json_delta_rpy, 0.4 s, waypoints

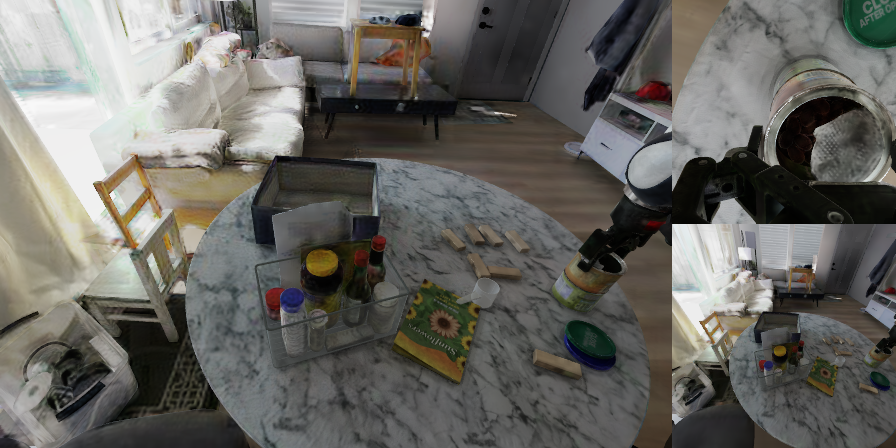R 393 -317 104, 1 -1 -100, 34 94 -1, 87. Camera 374 431 566, 59 -51 -62, -62 -78 5

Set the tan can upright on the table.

{"arm": {"position": {"x": 0.4, "y": 3.6, "z": 0.9}, "rotation": {"roll": 0.8, "pitch": 0.5, "yaw": 0.0}}}
